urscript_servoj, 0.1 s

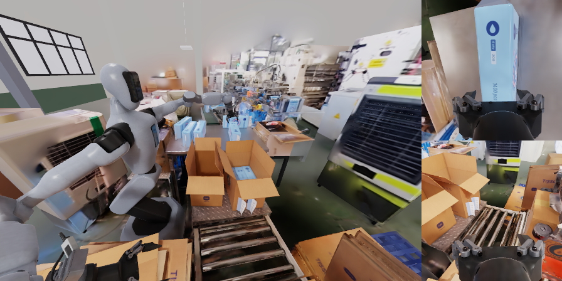R joints -123 37 107 93 38 -23 -78, 305 -568 180, 70 39 -60, 50 -87 1, 90. L joints 134 56 -77 -23 -22 -15 67, 724 556 204, 31 21 -93, -95 7 -31, 89. Camera 440 -743 682, 3 88 -47, 100 -3 0
servoj([-2.1546, 0.6424, 1.8683, 1.6170, 0.6687, -0.4043, -1.3577]) # right
rq_move(0) # right
servoj([2.3356, 0.9768, -1.3367, -0.4086, -0.3868, -0.2624, 1.1631]) # left
rq_move(3) # left

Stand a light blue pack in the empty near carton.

servoj([2.3386, 0.9785, -1.3376, -0.4040, -0.3869, -0.2657, 1.1560]) # left
rq_move(1) # left
